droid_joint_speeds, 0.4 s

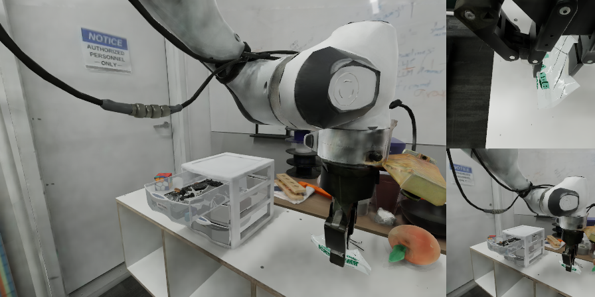R joints -18 41 -8 -85 8 128 -119, 664 -287 69, 3 1 -100, 100 0 3, 32. Camera 306 -336 318, 75 64 -19, 64 -77 -4

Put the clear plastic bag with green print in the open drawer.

[0.20, -0.57, 0.04, -0.44, -0.12, -0.13, 0.23, 1.00]
